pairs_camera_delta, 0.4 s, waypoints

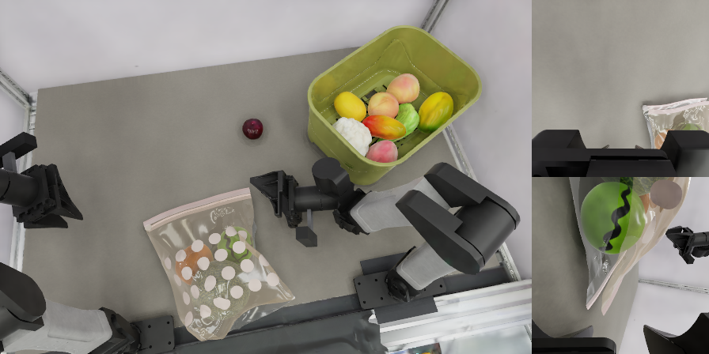R -12 19 809, -94 11 32, -34 -36 -87, 70. L -399 89 701, 29 26 92, 88 -45 -15, 36. Camera 826, 1 -38 -92

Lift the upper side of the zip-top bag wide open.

R: position x=-42 y=+14 z=-2 rotation rx=-1.1 ry=+1.0 rz=-0.4 grip=+1 | L: grip=-1
